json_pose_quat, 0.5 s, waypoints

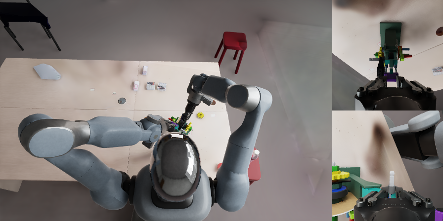R 375 -58 243, -49 34 -80, -69 41 60, 16. L 356 -10 335, 51 -35 -78, 56 83 -1, 21. Camera -116 27 1247, 52 0 -85, 2 -100 1
{"right": {"position": [0.375, -0.058, 0.243], "rotation": [0.139, 0.465, -0.827, -0.282], "gripper": 0.016}, "left": {"position": [0.356, -0.010, 0.335], "rotation": [0.313, 0.272, 0.904, -0.101], "gripper": 0.021}}

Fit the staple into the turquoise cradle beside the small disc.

{"right": {"rotation": [0.140, 0.465, -0.828, -0.282], "gripper": 0.000}, "left": {"position": [0.360, -0.013, 0.321], "rotation": [0.316, 0.272, 0.903, -0.100], "gripper": 0.000}}
